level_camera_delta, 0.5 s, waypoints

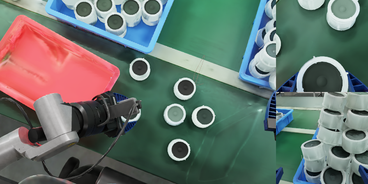R 390 810 114, 7 29 95, 99 5 -9, 102. L -27 964 99, 57 80 18, 29 0 -96, 62. Camera 1047, 0 99 16, 100 0 0

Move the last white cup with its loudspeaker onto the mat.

L507548495499502500484
